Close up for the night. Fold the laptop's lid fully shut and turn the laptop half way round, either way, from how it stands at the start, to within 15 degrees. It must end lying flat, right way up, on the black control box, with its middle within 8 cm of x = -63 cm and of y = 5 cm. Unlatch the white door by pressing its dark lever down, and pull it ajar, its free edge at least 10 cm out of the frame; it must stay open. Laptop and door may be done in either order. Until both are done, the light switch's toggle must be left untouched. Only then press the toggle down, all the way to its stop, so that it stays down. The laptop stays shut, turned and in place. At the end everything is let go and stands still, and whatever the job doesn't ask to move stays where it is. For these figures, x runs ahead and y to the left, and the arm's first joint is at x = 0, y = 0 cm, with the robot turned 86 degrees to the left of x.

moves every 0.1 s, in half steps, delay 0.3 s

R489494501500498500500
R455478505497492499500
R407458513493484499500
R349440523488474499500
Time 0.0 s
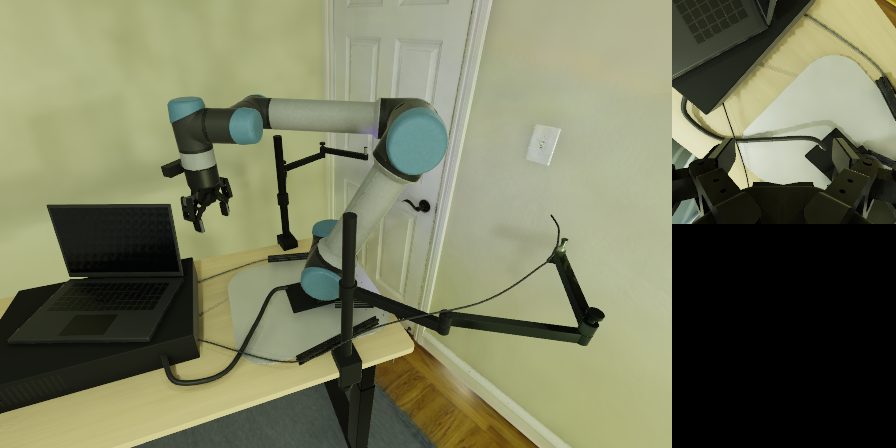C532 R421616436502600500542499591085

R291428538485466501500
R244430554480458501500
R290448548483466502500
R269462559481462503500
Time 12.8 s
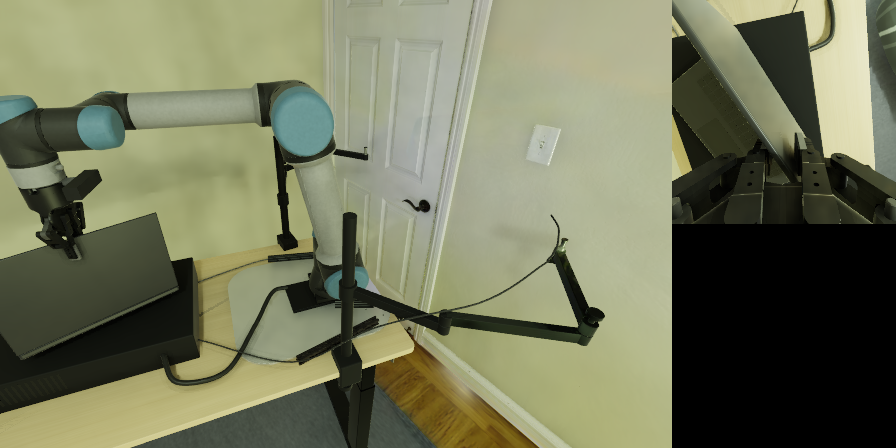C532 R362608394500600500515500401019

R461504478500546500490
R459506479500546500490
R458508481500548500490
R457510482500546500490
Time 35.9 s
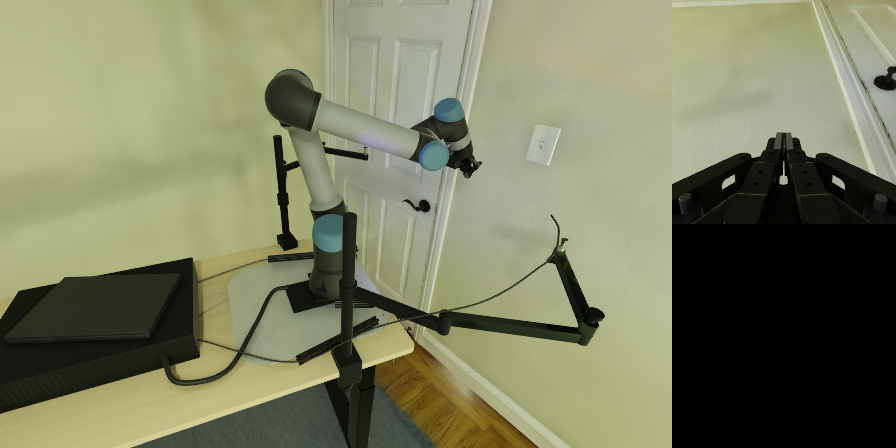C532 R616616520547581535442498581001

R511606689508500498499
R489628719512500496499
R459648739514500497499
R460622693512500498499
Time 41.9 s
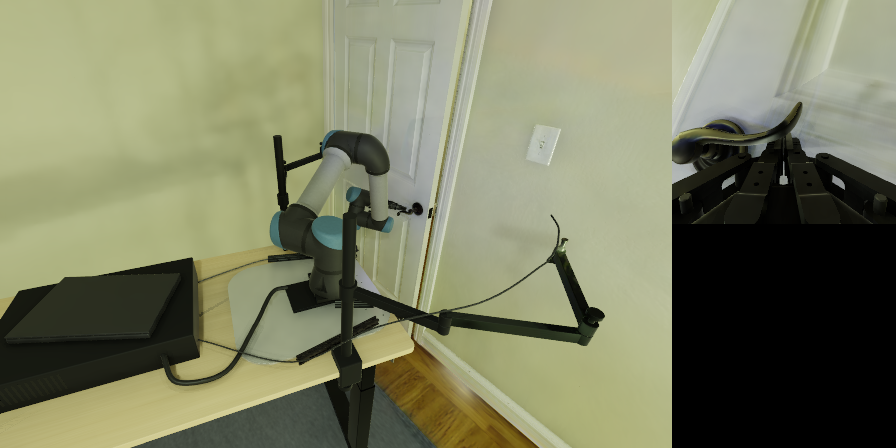C532 R586701615589539523465529589001

R460480480522506516499
R467484486518504513499
R467486484517506511499
R467486484515506510499
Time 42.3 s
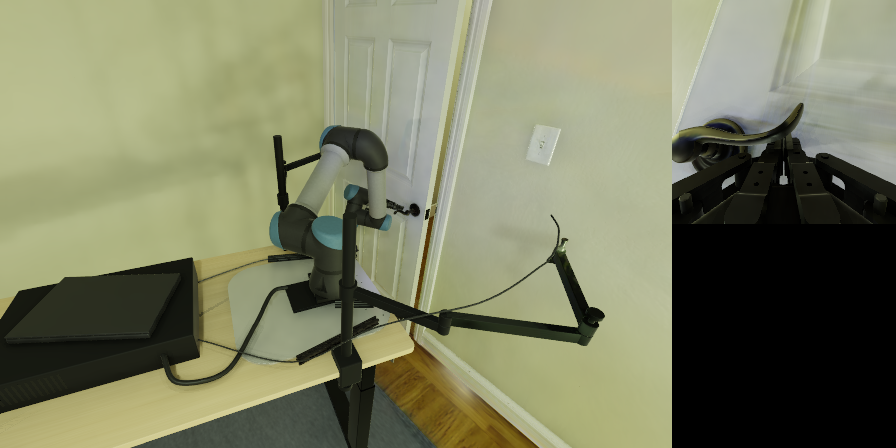C532 R582699613588542524466520592001

R463484481515506510499
R464486483515506510499
R463484481515506510499
R460484480516506509499
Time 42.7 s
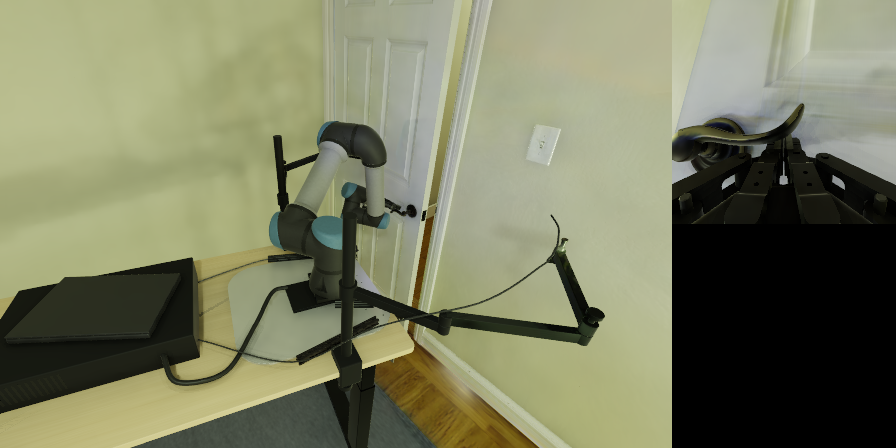C532 R578698612586544525467511594001

R460484480516506509499
R460482480520506512499
R463478481523506513499
R474470484526504516499
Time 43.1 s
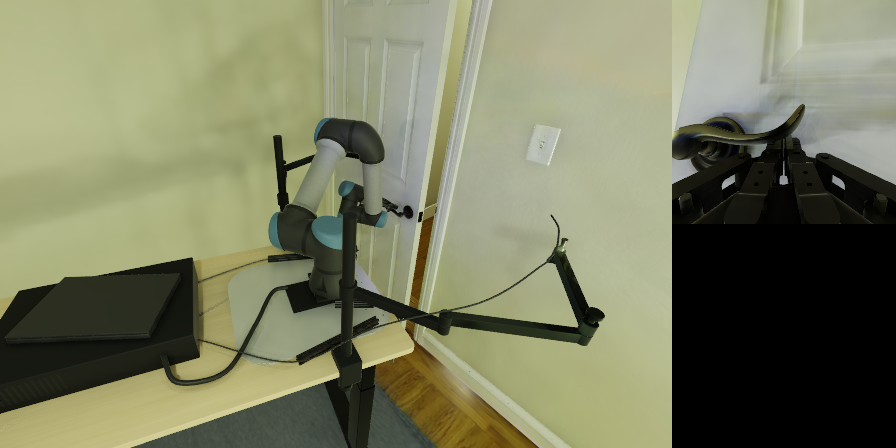C532 R574696610585546525469504595001

R482462487532504517499
R490462489529502516499
R494458492523500513499
R494456492516498509499
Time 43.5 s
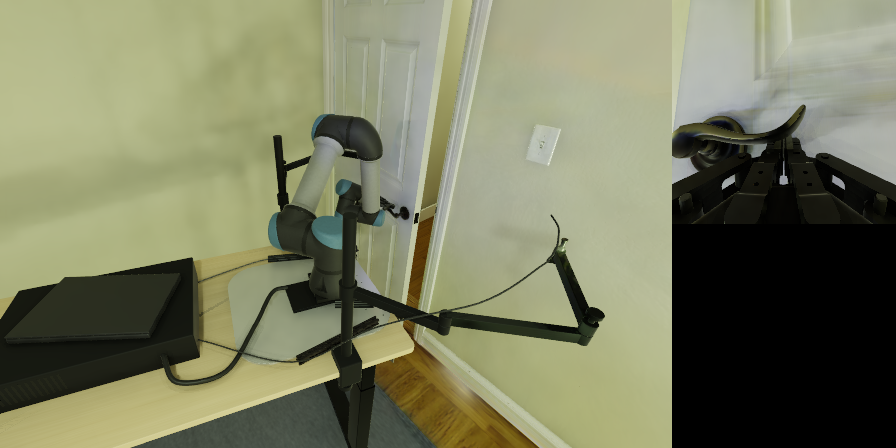C532 R570694607583548527472494596001

R494452492511498508499
R494452492506496508499
R485456490501488515499
R480462488495480521499
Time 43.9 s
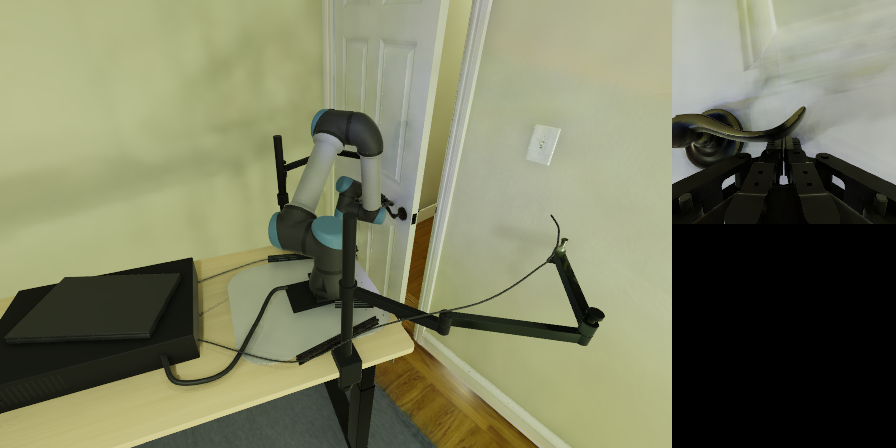C532 R568689607581550532473483595001

R480470488495480521499
R475472486492476524499
R471474484490472528499
R474476484491474525499
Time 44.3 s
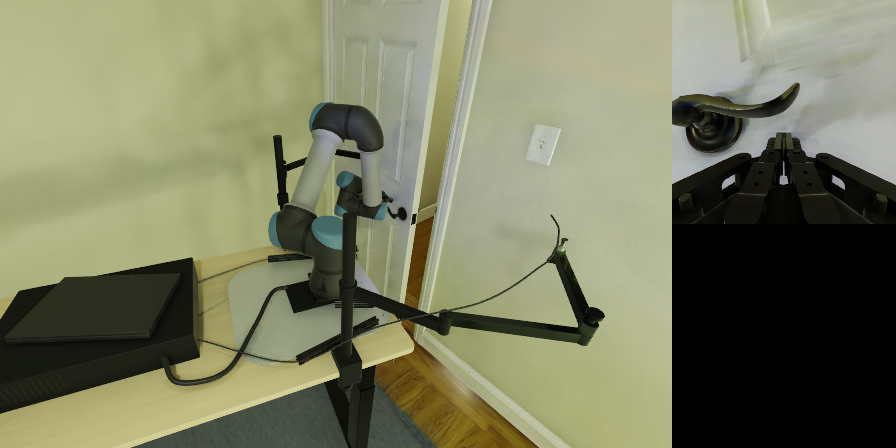C532 R567684606576553536470480593001

R474478484491474525499
R474480484492476523499
R482484487493482517499
R488488490495488512499
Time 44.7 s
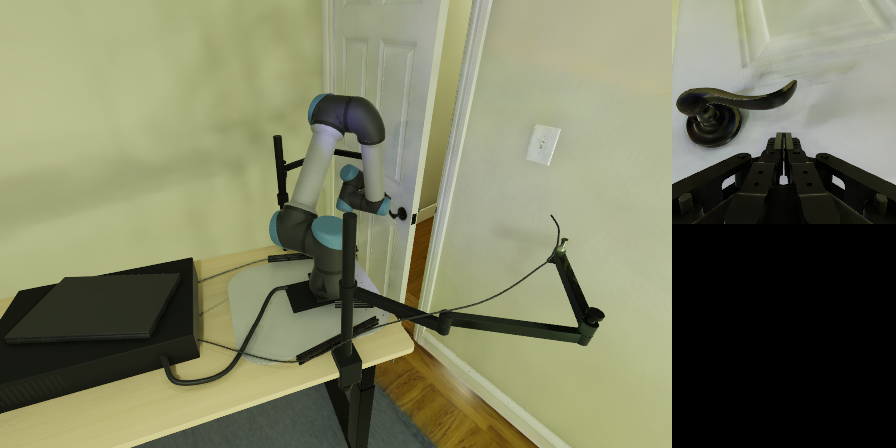C532 R563682605566562542462480590001

R494492492497494508499
R497494495
R500496496
R500498496
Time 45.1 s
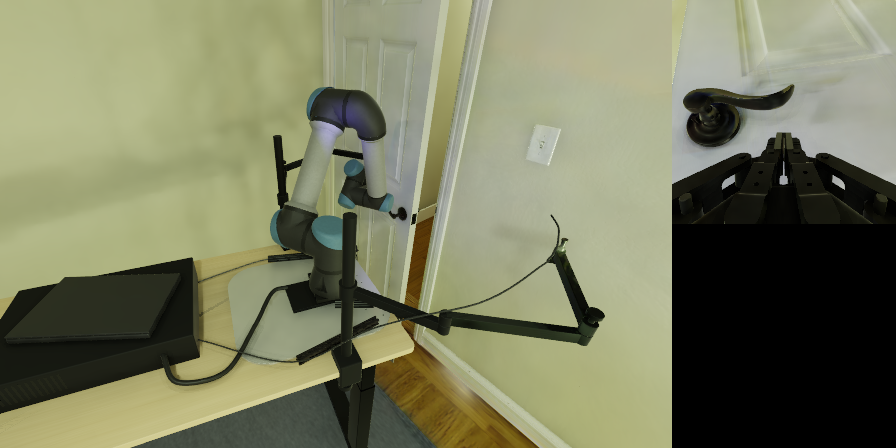C532 R561680604558568545456479588001

R500498496
hold
hold
hold
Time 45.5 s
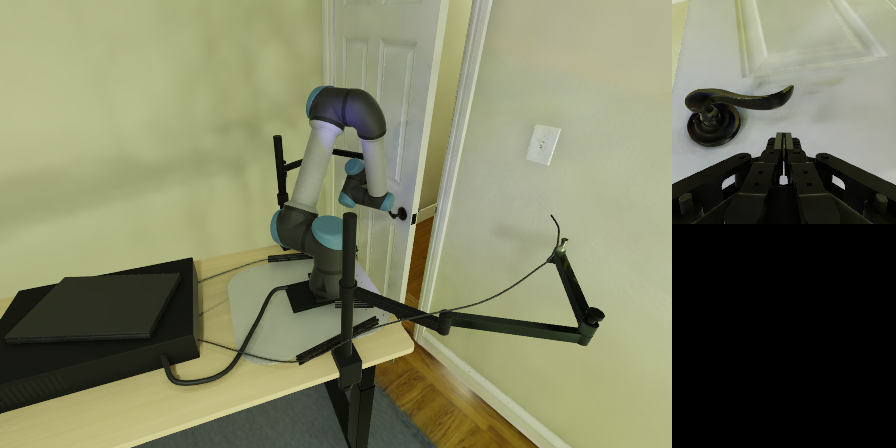C532 R561679603556569545456479587001

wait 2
R511494487
R537480451497500499499
R568458398496498502499
R592438341495498503499
R600424291493498504499
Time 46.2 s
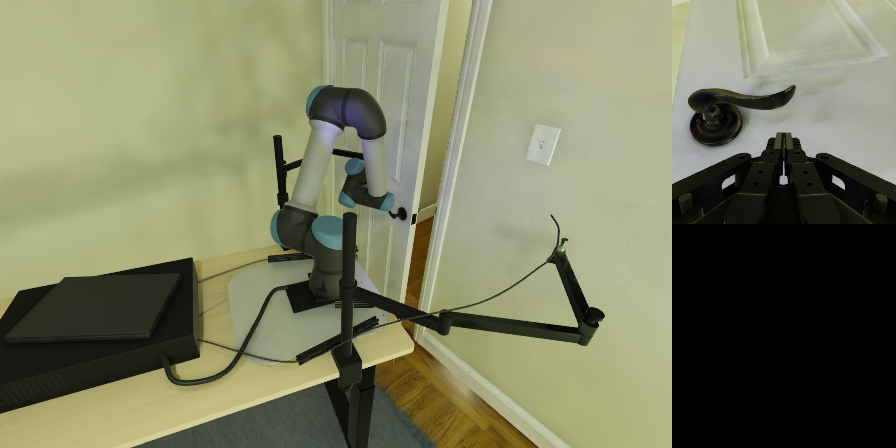C532 R561679602556570545456479587001

R578438326495498503499
R562440309
R542446313
R527452320
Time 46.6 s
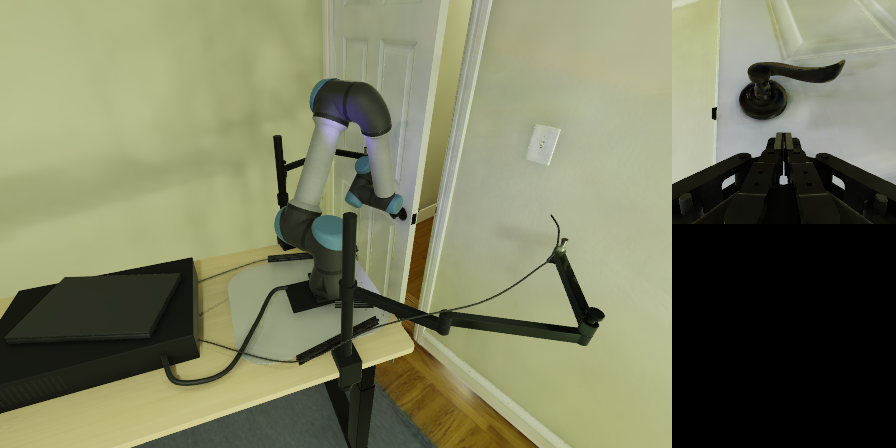C532 R571673586555571544456481588001

R515462352499498498499
R505474398
R500486439
R499492469
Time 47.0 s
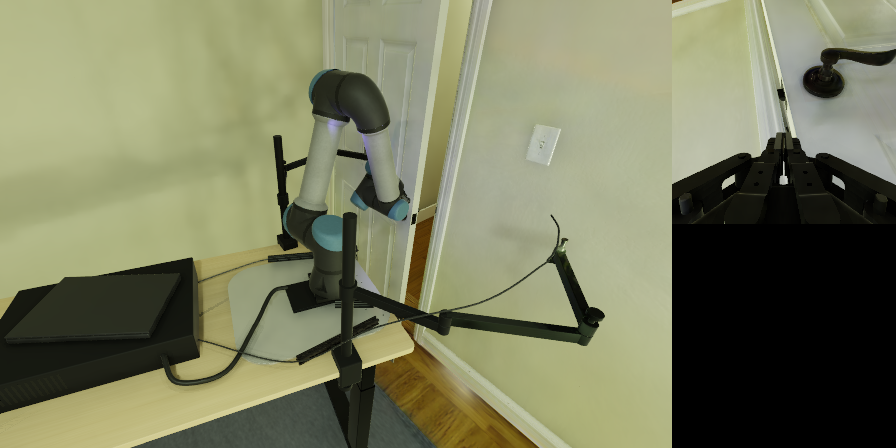C532 R577666564554572543456481588001

R500496487
R500498496
hold
hold
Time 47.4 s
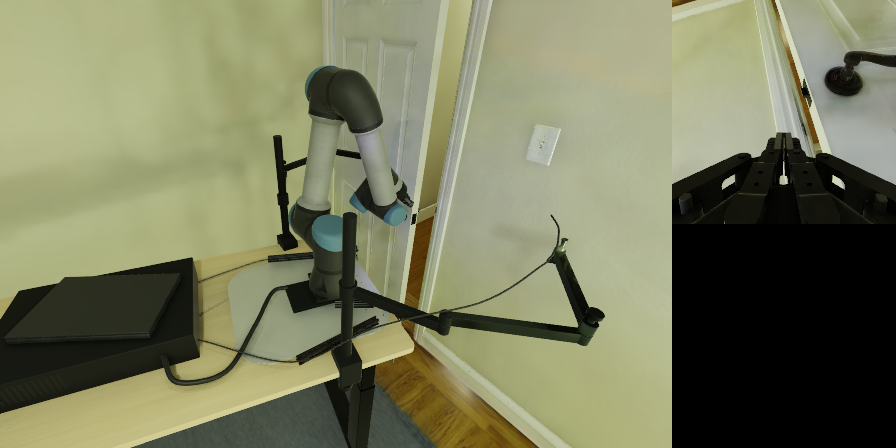C532 R578664554555572543455482587001

hold
R526486507504500498499
R593444517514500488499
R690380522529500473499
R679386518527500474499
R759322499537500458499
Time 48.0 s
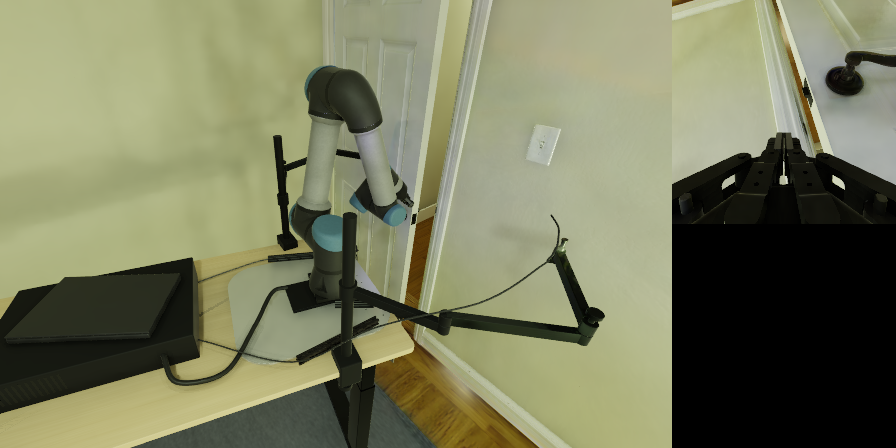C532 R579663554555571544455482587001

R706358491527500465499
R771294452531498447499
R710336452523498458499
R657376458516498467499
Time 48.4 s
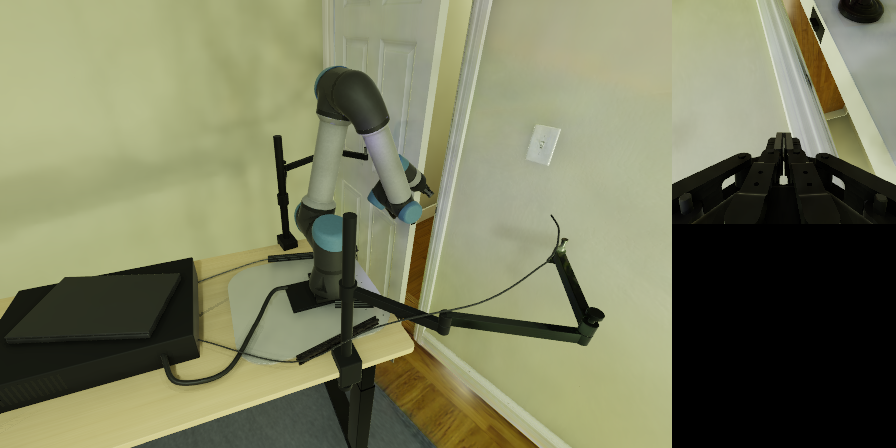C532 R600649556562559551452477585001

R697326414516498453499
R652364429512498462499
R700300374510496443499
R654342394507498453499
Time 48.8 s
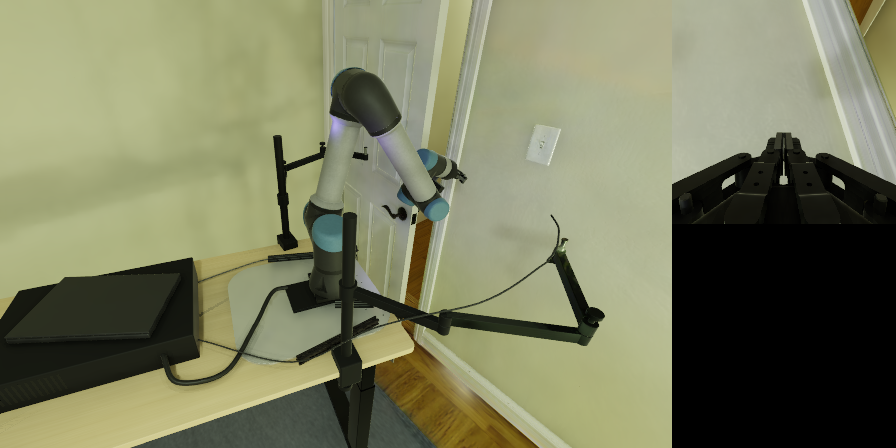C532 R626629551571542557448476582001

R667308353501496443499
R622356384500498457499
R615350367496498454499
R590376383496498462499
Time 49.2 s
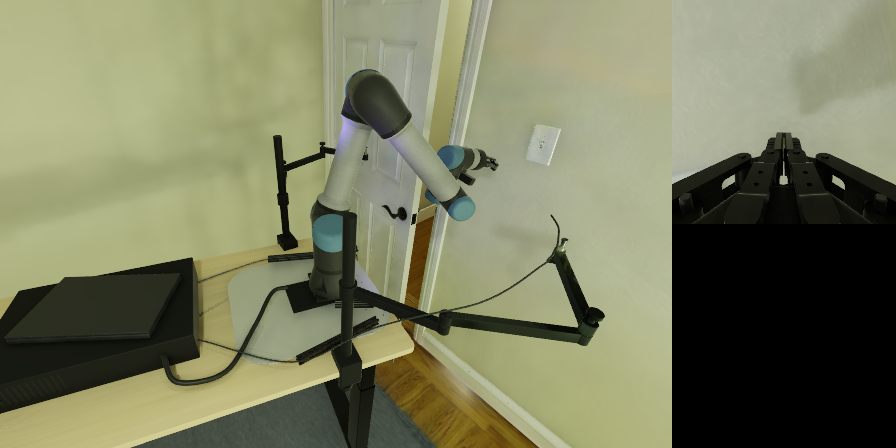C532 R647608540577524560443483580001

R564410412496498471499
R542442442497500481499
R523470467499500489499
R514486484
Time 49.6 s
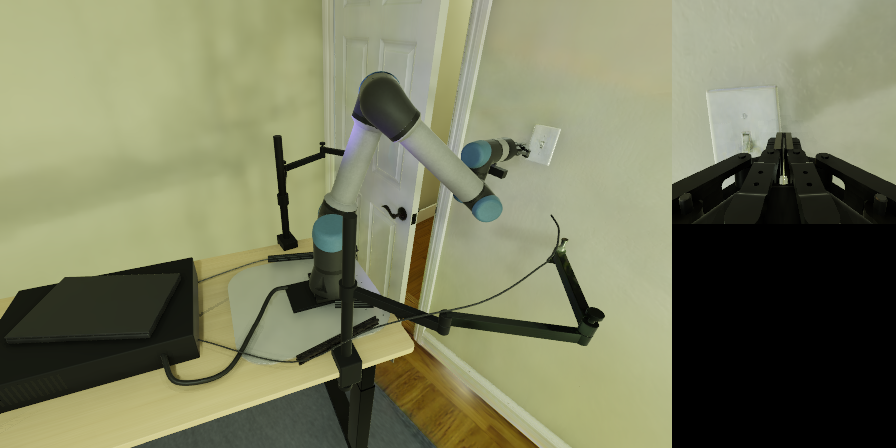C532 R661590525579510560440495580001

R508496494
R507500496
R504502500
hold
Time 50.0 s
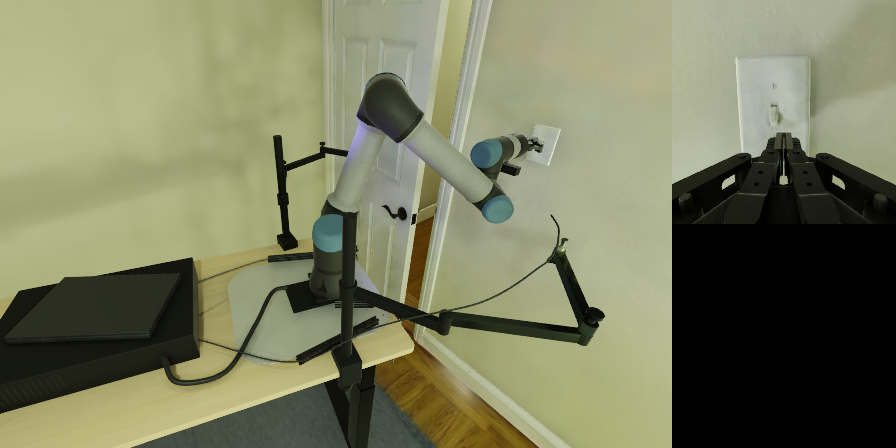C532 R664585519580505560440500580001

hold
hold
hold
hold
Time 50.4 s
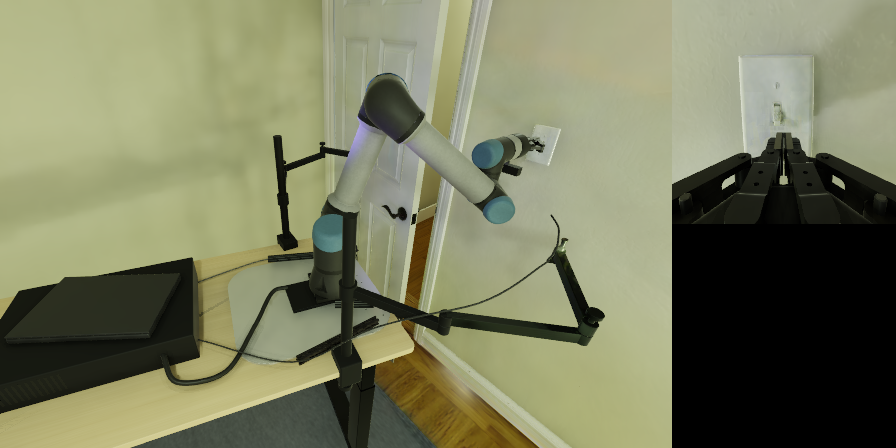C532 R665585519580505560440500580001

hold
R509494504
R520490508
R531486511
R532486510
R532490513
R530492514
R525498514
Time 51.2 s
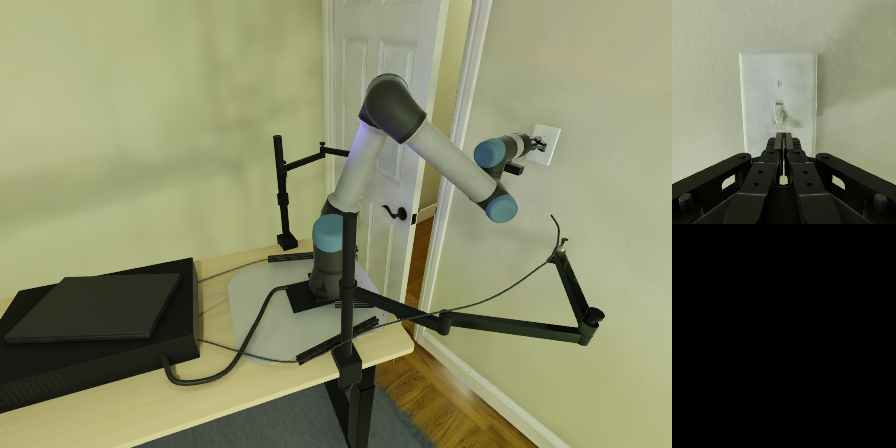C532 R667584519580505560440500580001

R521502514
R515510510
R509516509
R506520506
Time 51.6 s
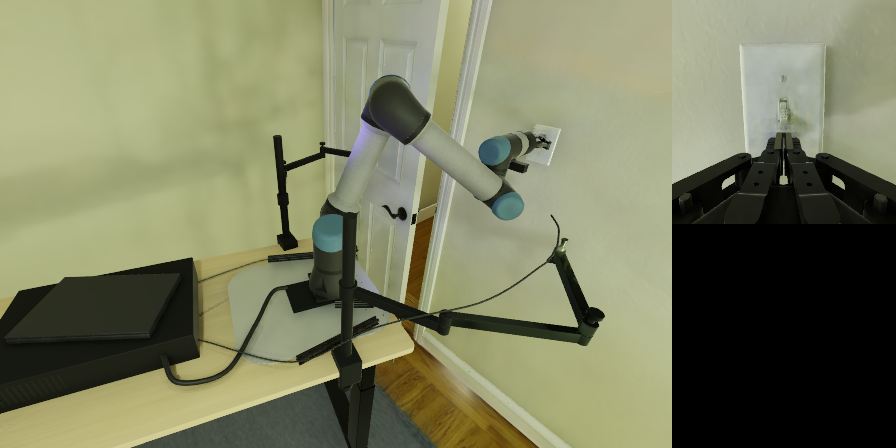C532 R671583521580505560440500580001

R502524504
R501524502
R501528502
R501524502
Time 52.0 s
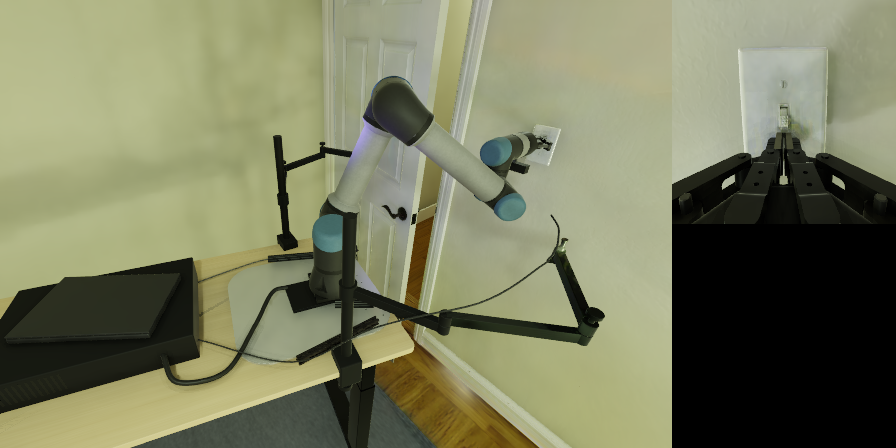C532 R672585522580505560440500580001

R499520503
R496504500
R491488496
R491482496
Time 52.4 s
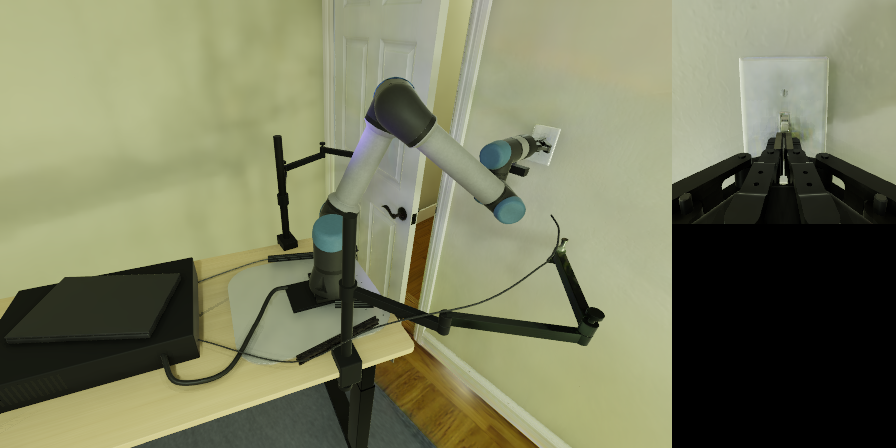C532 R672587522580505560440500580001

R484480491498500501519
R482480487498500501519
R478482484500500500519
R477486483500500500519
